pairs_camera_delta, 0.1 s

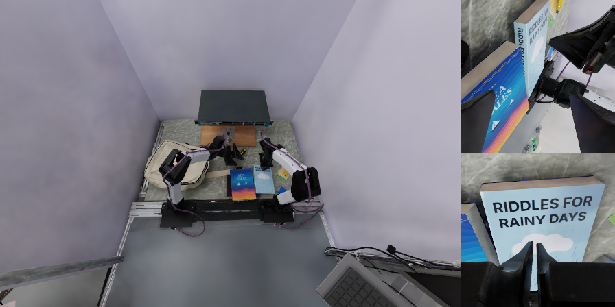R 217 100 986, -3 34 94, 100 2 3, 4. L 53 49 966, 86 20 46, 50 -49 -72, 80. Camera 975, 3 -51 -86

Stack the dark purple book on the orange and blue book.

R: position x=+6 y=+4 z=-3 rotation rx=-0.9 ry=+0.6 rz=-0.4 grip=-1 | L: position x=+0 y=+0 z=+0 grip=+1
